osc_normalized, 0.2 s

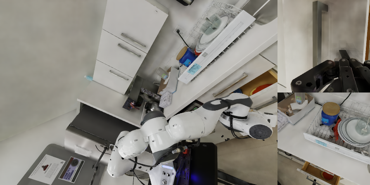R 489 -335 -232, 73 41 -55, 53 16 83, 0. Camera -13 -764 542, 50 85 -15, 31 -34 -89

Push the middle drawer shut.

[0.190, 0.051, 0.002, -0.048, -0.009, -0.078, 1.00]
